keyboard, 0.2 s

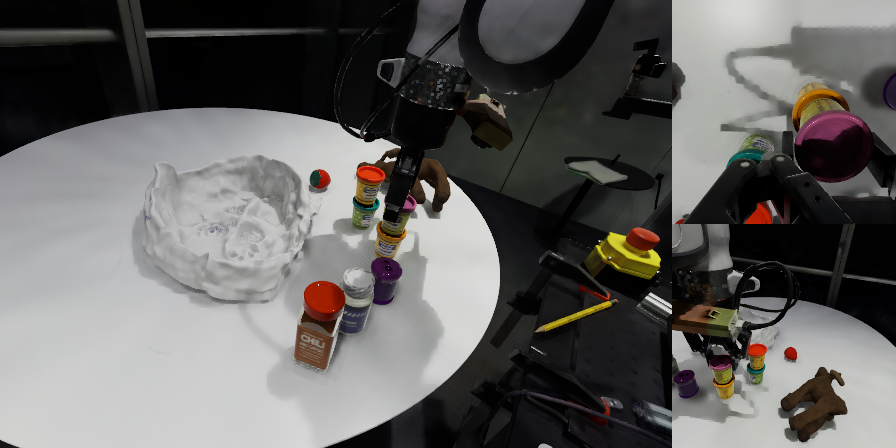R 131 268 435, -1 100 2, -32 2 -95, 51. Camera 366, 8 58 81, 99 -14 0

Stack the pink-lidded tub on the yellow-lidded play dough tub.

> a1 f1 w1 z26
